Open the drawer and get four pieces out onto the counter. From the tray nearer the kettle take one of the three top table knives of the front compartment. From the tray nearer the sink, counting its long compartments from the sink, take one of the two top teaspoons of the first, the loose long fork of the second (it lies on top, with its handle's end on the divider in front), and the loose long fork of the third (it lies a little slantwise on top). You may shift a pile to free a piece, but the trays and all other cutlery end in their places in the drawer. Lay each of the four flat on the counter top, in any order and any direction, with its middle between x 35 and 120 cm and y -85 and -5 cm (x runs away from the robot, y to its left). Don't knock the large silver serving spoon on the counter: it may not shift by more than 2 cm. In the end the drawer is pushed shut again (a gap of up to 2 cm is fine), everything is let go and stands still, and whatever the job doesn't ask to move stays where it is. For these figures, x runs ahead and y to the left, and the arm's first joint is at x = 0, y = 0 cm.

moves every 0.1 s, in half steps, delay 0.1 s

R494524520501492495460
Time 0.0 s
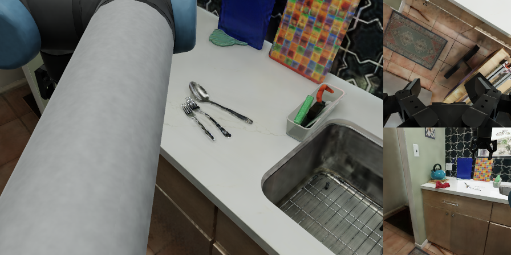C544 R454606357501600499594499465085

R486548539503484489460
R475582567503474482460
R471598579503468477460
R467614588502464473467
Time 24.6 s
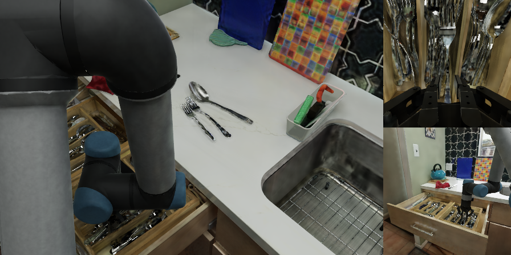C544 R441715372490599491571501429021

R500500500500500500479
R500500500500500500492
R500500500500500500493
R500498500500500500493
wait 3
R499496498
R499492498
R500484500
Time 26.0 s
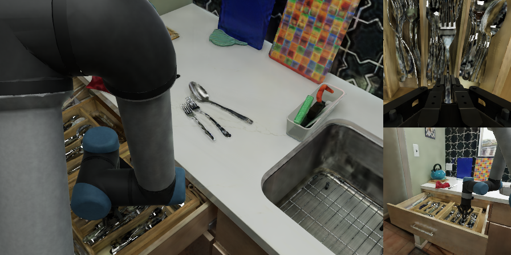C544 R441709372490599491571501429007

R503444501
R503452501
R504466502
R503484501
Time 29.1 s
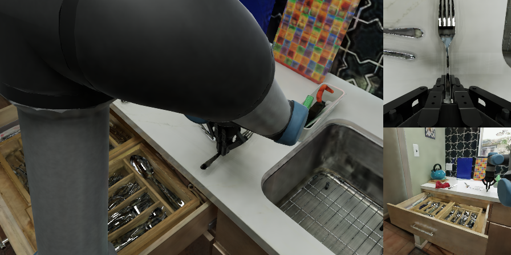C544 R519671400499600499566500425007

R503532501
R503516501
R502504499
R502504499
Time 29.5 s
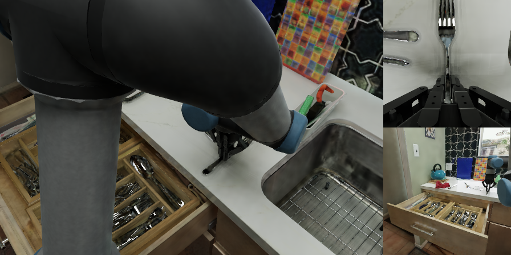C544 R519675400500600499566500425007

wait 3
R502500499502500499515
R500500500502500499515
R500500500500500500515
R500500500500500500507
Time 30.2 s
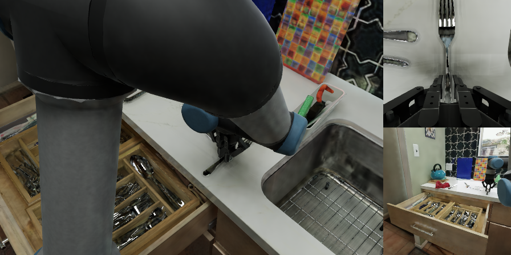C544 R519675400500600500566500425022

hold
hold
hold
hold
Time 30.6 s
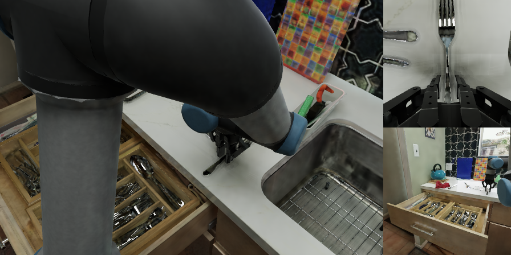C544 R519676400500600500566500425022

R497470499
R496442498
R460434485497500502500
R425448469496502505500
R389476453494502509500
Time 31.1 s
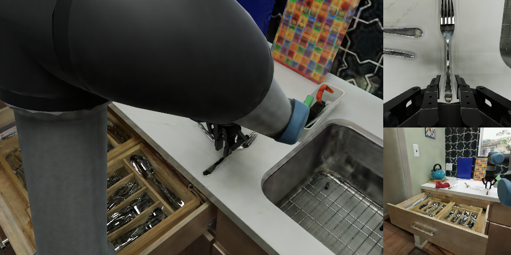C544 R513666397498600498566499425022

R379494448494502509500
R372514444492500510500
R372522444491502508500
R379542448492502510500
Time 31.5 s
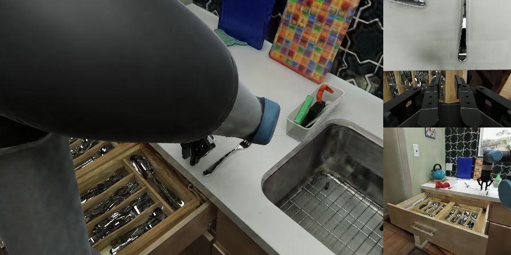C544 R491667387493600493565500424022

R384558449494502509500
R397582455494500509500
R406594457493500507500
R419608463493500507500
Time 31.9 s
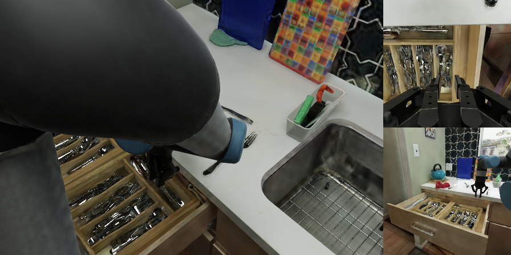C544 R472680379488599489565500424022

R424610464494502506500
R444608473496502505500
R460602480
R482580490
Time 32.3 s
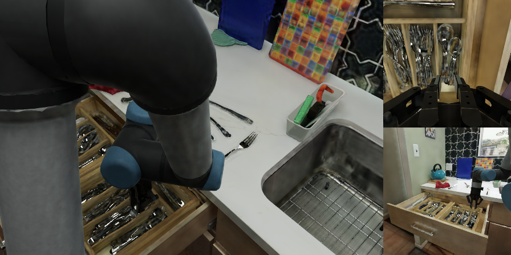C544 R461699374485598487564500423022

R489562493
R495532496
R496514498
hold
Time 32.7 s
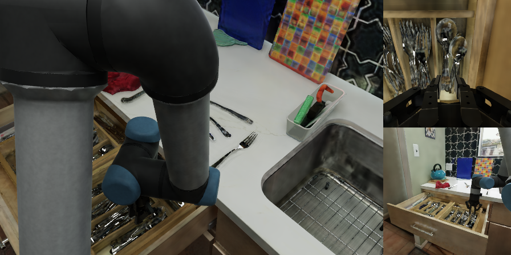C544 R460707374485598487564500423022

hold
R499514498498500501490
R499528498498500501490
R499542498500500500490
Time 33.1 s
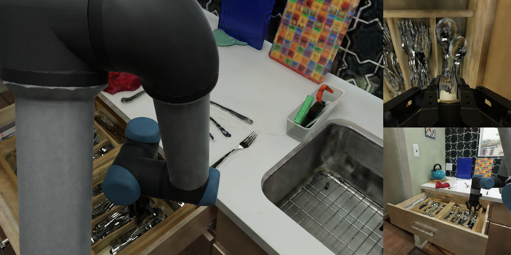C544 R460709373484598486564499423013

R500544500
R500542500
R499536498
R499526498
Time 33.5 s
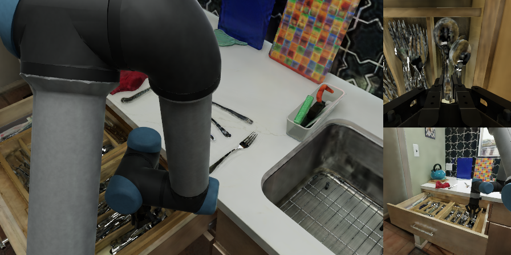C544 R460717373485598486564499423012

R500518500
R498512501
R498508501
R500506500
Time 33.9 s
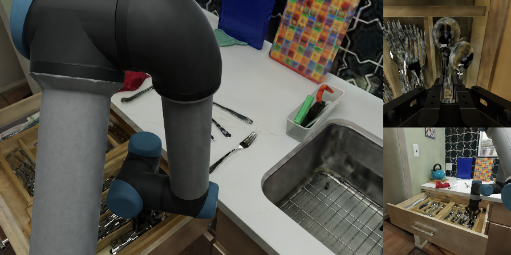C544 R460719373485598486564499423012

R500504500
hold
hold
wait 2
R500502500500500500488
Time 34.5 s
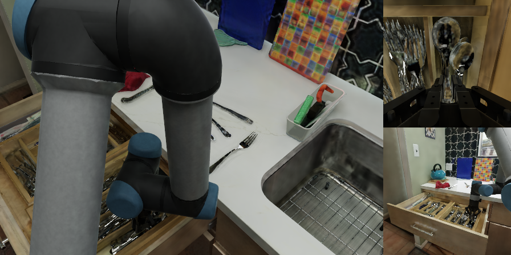C544 R460719373485598486564499423012

R500502500500500500488
R500500500500500500489
R500500500500500500494
R500500500498500501494
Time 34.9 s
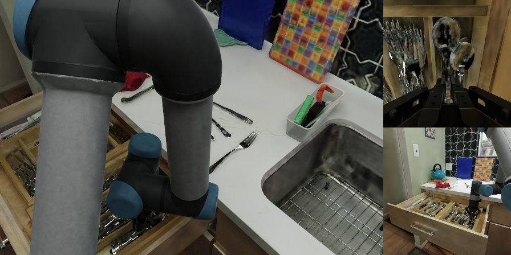C544 R460720373484598486564499423006

R500500500498500501494
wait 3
R500498500
R500496500
R501490502
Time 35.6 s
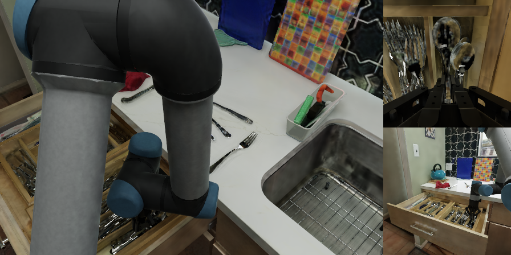C544 R460720373484598486564499423006

R500484504
R500470504
R500460504
R499448503
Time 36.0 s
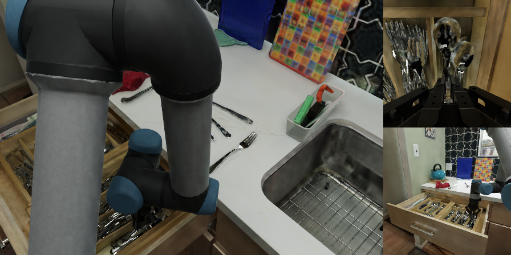C544 R460715374484598485564499423006

R499444503
R501452502
R500464500
R499482498
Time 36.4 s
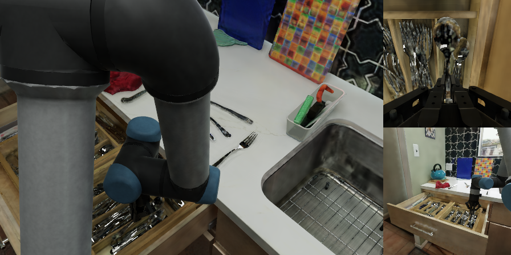C544 R460707374484598486564499423006

R499490498
hold
hold
hold
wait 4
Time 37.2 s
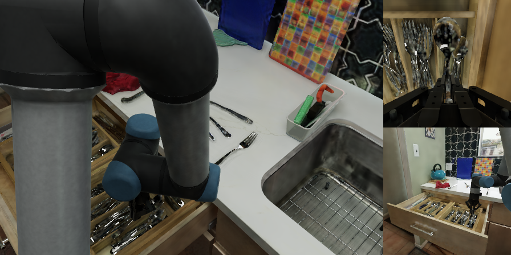C544 R460706374484598486564499423006

R504468502
R510438505502498499494
R517396508
R522376510
R526358512503500498494
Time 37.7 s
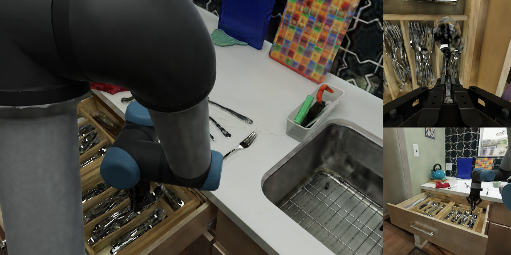C544 R462690375484598486565499424006

R528354516
R554370523
R579384534502498499494
R613432543
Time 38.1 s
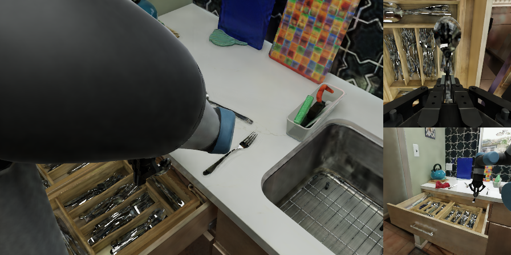C544 R470666378485598487565500424006

R631466549
R645498552
R643502553502500499494
R642506552
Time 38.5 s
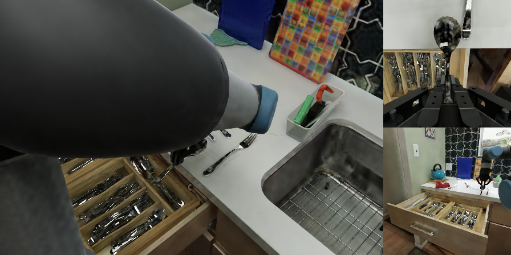C544 R495662388486598488566500424006

R642506552
R643506551
R643506551499498498494
R631510546
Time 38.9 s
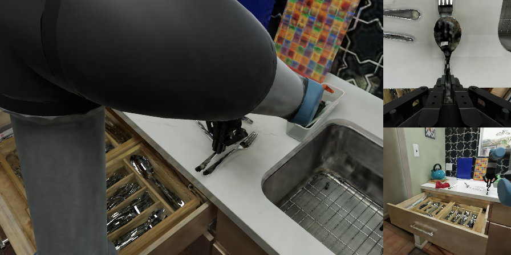C544 R521662397486598488566500425006

R619514542
R586530529
R561544519
R529554508
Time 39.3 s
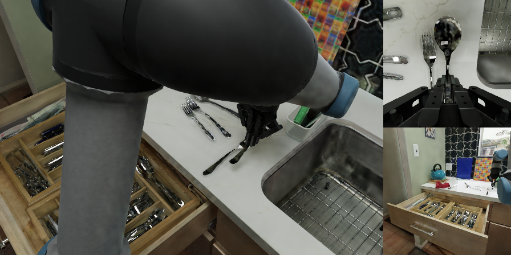C544 R537667403487598488566500425006

R516552504
R505534501
R504516500
R504504500
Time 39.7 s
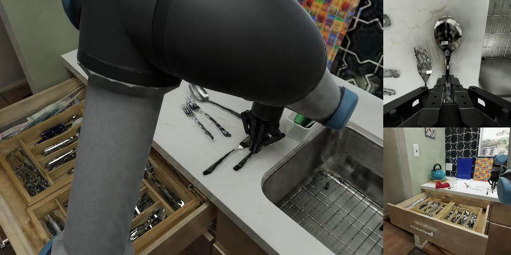C544 R539673404487598488566500425006

R504504500
R503504501
hold
hold
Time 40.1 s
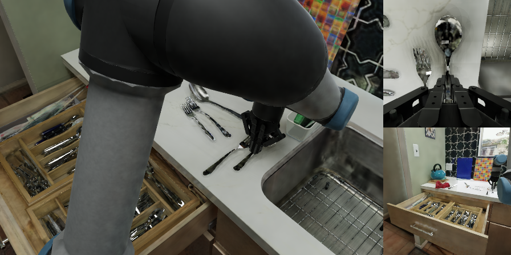C544 R539673404487598488566500425006

R500500500502500499514
R500500500502500499514
R500498500500500500514
R500498500500500500505
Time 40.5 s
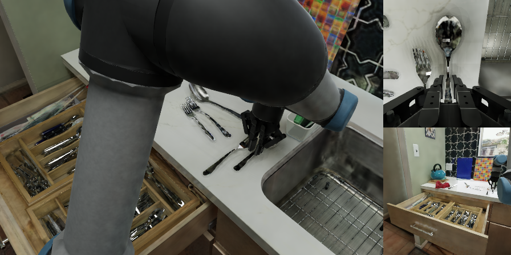C544 R539673404487598488566500425020

hold
hold
hold
hold
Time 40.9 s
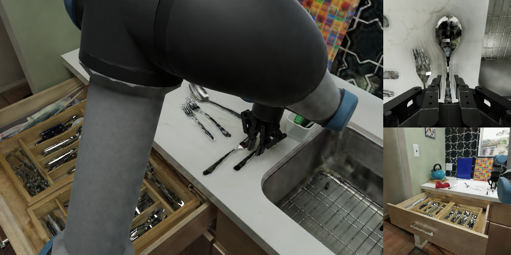C544 R539673404487598488566500425020

R502468503
R504440507
R459436506505500501500
R412454502511500503500
R371480497515500502500
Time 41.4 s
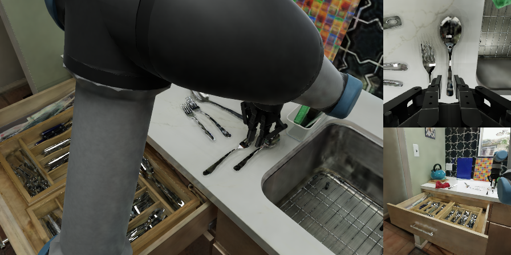C544 R533664404486599491566502425020

R363494495517500501500
R355506493517502501500
R353506494517502501500
R353506494517502501500
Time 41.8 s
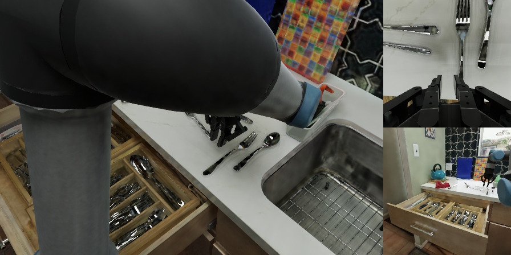C544 R507664403485599502565511425020

R355506493517500501500
R355508493517500501500
R355512493515500502500
R360530490517500501500
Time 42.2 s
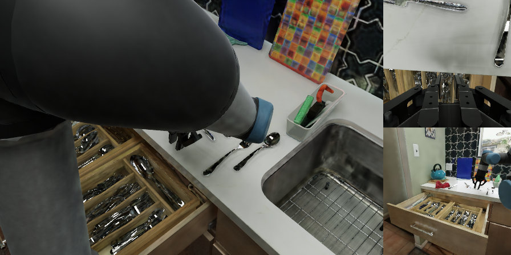C544 R481666402485598512565520427020

R366548488518500503500
R384580487518500503500
R396598486516500504500
R414618487515500502500
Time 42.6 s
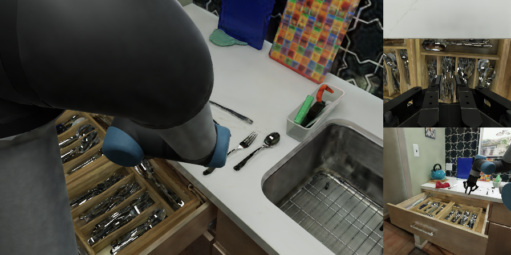C544 R459678400483596524565529429020

R422624487515502502500
R441620496510502501500
R454610505507500500500
R472584512
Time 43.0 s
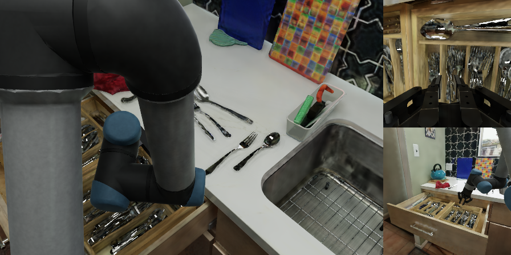C544 R448699400483593532564535431020

R481564511
R490532506
R494514501
hold
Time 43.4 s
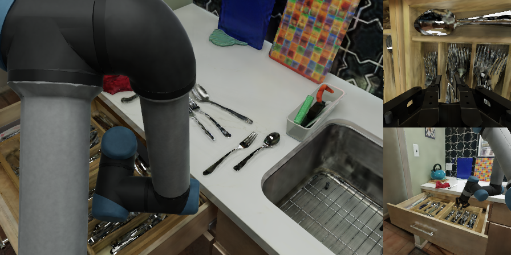C544 R445707402483593532564536432020

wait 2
R492512510498500501492
R487522522498502501492
R489536523500502500493
R491544515
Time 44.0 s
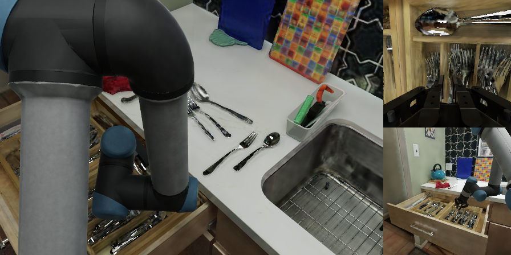C544 R444710405483593532563536431012

R494542506
R497536502
R499526498
R499520498
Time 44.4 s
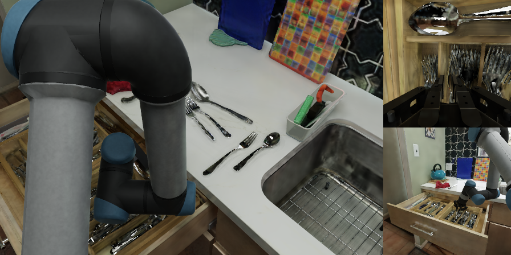C544 R443717405483593532563536431012

R500512500
R500508500
R500506500
R500506500
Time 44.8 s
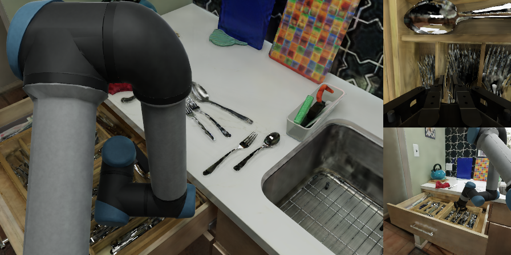C544 R443718405483593532563536431012

R500504500
hold
hold
hold
R500500500498500501488
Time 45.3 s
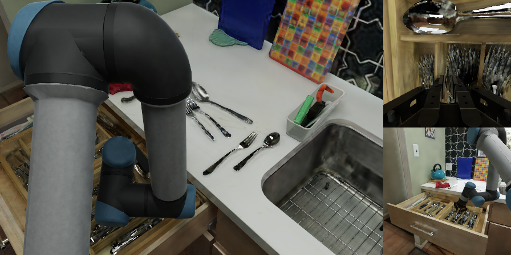C544 R443719405483593532563536431012

R500500500498500501488
R500500500500500500488
hold
hold
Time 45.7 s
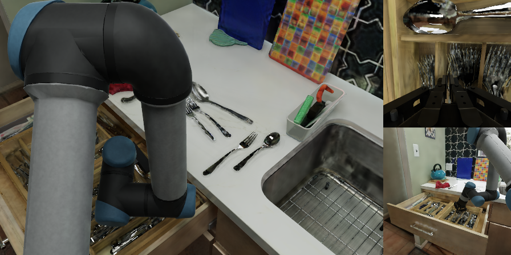C544 R443719406483593532563536431004

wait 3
R500496500
R500492500
R503484501
R504476502
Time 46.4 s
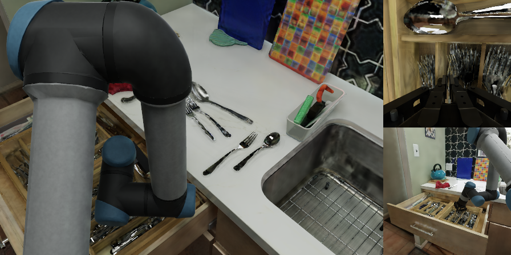C544 R443718405483593532563535431004

R503460505
R500450504
R502438503
R502432503
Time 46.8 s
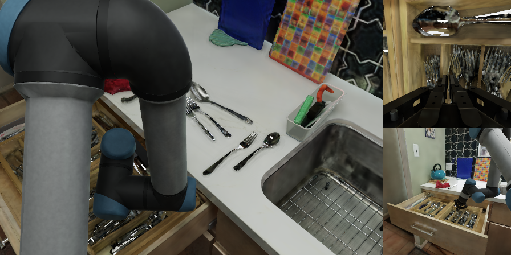C544 R444710406483593532563535431004

R502440503
R500454504
R499478503
R499488503
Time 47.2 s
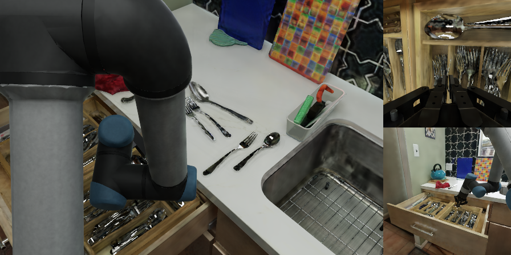C544 R444702406483593532563535431004

hold
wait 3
R505480504501492490496
R508462509502484480496
R513436513501474464496
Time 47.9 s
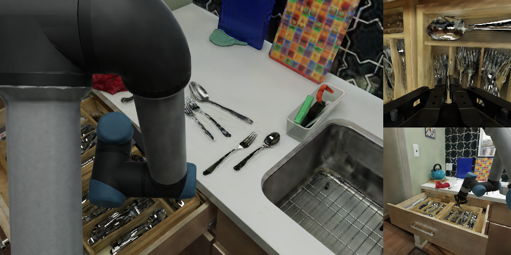C544 R445699406487594531568532434004

R515424517502468457496
R519412519503464451496
R519410519505464450496
R517408520504464449496
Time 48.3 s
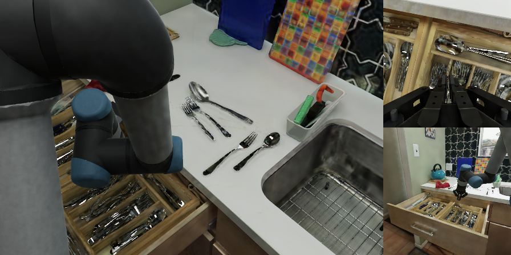C544 R448684409508594532587510451004

R517406520504462449496
R519412524502462450496
R523418526504462449496
R527436533504464449496
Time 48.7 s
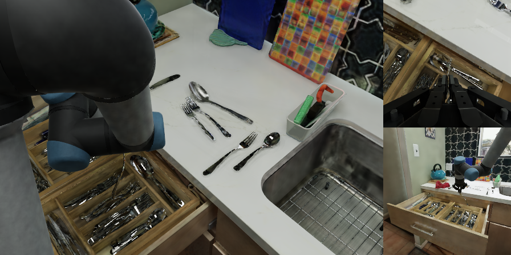C544 R452668413530588538594480473004

R531448535504464449496
R533468538502464450496
R535482537502462450496
R538496543502462450496
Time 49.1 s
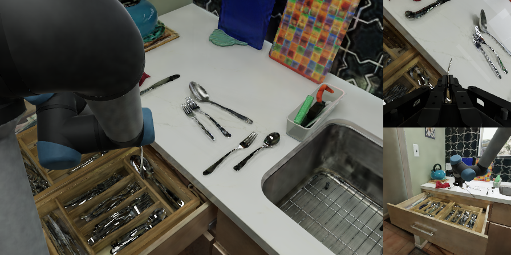C544 R458661420546574549586450494004

R540504546504462449496
R541512548503464447496
R542516545501464448496
R536520536501470455496
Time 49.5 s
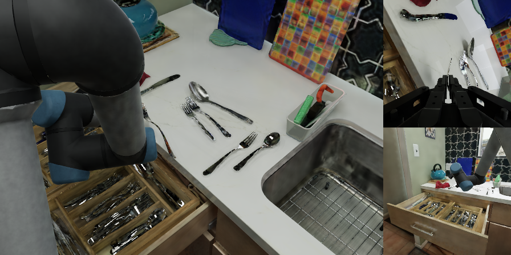C544 R466662428555556562564424511004

R529522529502472461496
R520534521502484476496
R519544519499492487496
R512548512
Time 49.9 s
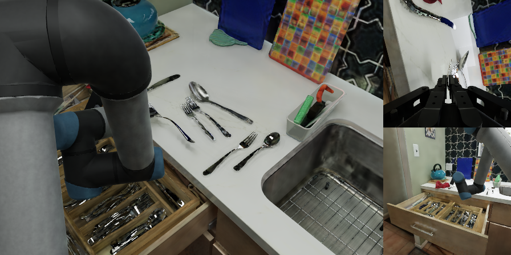C544 R470667432556545570548414518004

R509548506
R504530502
R502516503
hold
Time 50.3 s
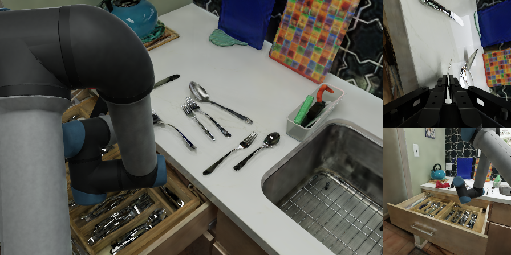C544 R471673433556545570548414518004

hold
hold
R500502500500500500514
R502500499500500500511
R502500499500500500511
